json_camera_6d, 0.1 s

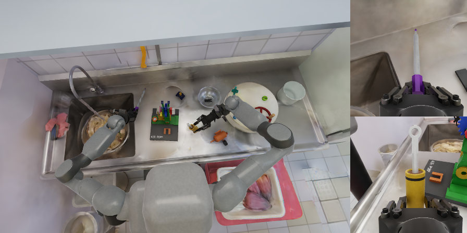R 125 84 1196, -71 55 45, -39 -83 39, 38. L -288 -56 1341, 23 -37 90, 95 28 -12, 22. Camera 1285, -2 -34 -94
{"right": {"position": [0.125, 0.084, 1.196], "rotation": [-0.587, -0.105, -0.803, -0.392, -0.831, 0.395], "gripper": 0.038}, "left": {"position": [-0.288, -0.056, 1.341], "rotation": [0.204, -0.887, -0.413, 0.953, 0.277, -0.125], "gripper": 0.022}}

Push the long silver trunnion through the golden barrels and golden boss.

{"right": {"position": [0.125, 0.084, 1.196], "rotation": [-0.585, -0.105, -0.804, -0.391, -0.832, 0.394], "gripper": 0.000}, "left": {"position": [-0.285, -0.059, 1.331], "rotation": [0.208, -0.885, -0.416, 0.951, 0.283, -0.127], "gripper": 0.000}}
